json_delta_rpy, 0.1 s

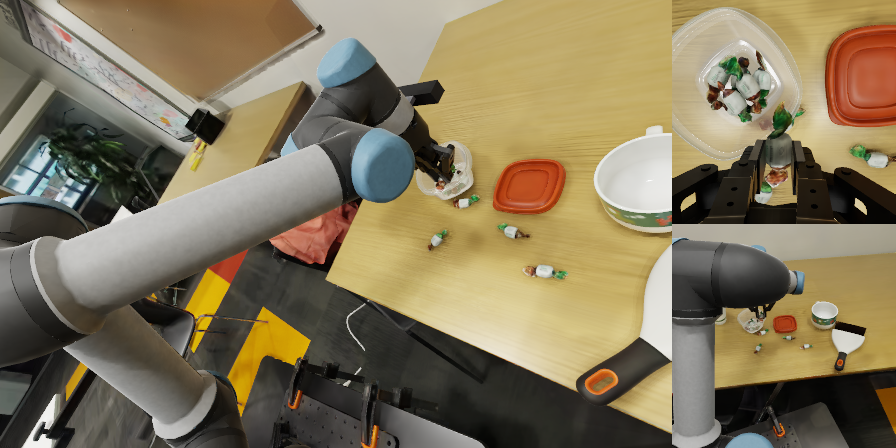R 610 -212 118, 0 0 -100, -30 -95 0, 18. Camera 241 -516 585, 36 71 -60, 27 -70 -67

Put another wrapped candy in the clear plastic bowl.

{"arm": {"position": {"x": 3.9, "y": 4.5, "z": 0.7}, "rotation": {"roll": -0.1, "pitch": 0.2, "yaw": -0.2}, "grip": 0.00}}
